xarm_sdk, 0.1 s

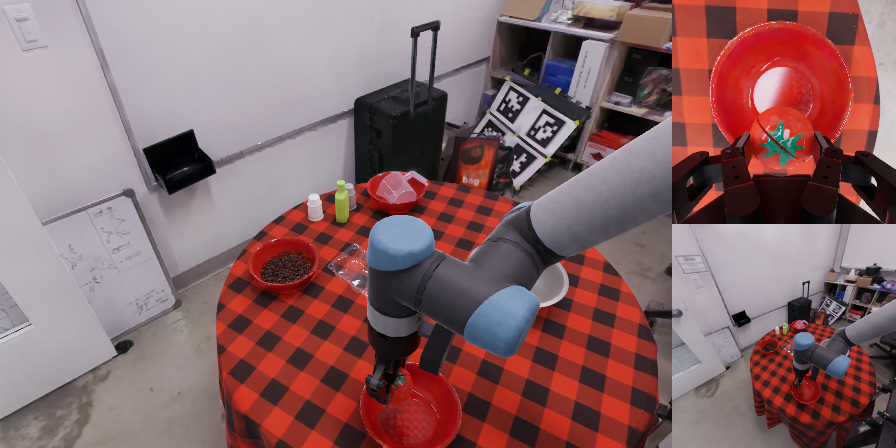R 513 211 102, 0 0 -100, -34 94 0, 52. Camera 266 503 712, 61 -49 -62, -65 -76 -4
arm.set_servo_cartesian([512.9, 210.7, 102.1, -179.9, 0.0, -160.3])
arm.set_gripper_position(525)

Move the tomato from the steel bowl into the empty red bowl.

arm.set_servo_cartesian([511.3, 209.0, 54.4, -180.0, -0.2, -160.4])
arm.set_gripper_position(131)
